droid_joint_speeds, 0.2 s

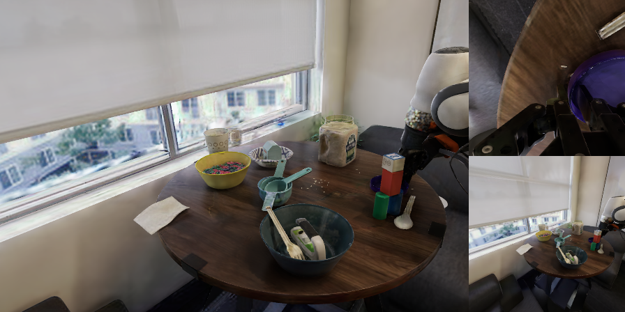R joints 26 -7 -46 -137 -13 143 19, 499 -190 21, 18 -10 -98, 49 87 0, 18. Camera 292 604 423, 69 -61 -39, -69 -72 -9

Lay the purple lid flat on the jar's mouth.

[-0.01, -0.01, 0.01, 0.01, -0.02, -0.02, 0.06, 1.00]
